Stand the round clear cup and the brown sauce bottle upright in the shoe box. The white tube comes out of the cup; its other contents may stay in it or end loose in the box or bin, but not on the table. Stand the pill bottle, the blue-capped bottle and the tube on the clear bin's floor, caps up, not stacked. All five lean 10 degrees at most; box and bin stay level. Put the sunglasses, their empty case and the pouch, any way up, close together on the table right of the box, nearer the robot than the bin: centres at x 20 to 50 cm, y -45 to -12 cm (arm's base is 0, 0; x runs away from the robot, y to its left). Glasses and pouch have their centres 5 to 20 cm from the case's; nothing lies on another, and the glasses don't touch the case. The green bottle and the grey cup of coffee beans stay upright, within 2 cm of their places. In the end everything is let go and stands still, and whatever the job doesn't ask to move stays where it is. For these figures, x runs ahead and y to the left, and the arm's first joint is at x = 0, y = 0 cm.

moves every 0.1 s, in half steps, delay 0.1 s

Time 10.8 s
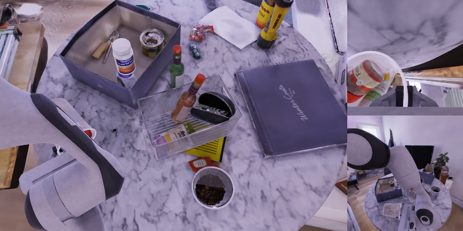C564 R414655305449527581415496448003e405539309

R504476501508500500497
R503478500506500500497
R500482500
R500488500
R499490501
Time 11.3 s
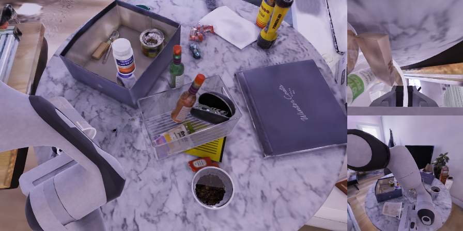C564 R415653304448524582415497448003e405539309

R500492503
R500494503
R500496503
R497498503
R496498504
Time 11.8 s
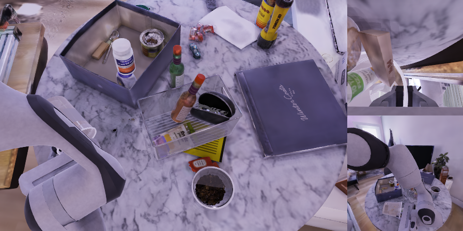C564 R416652304448524582415497447003e405538309

R496500504
R497500503
hold
hold
hold
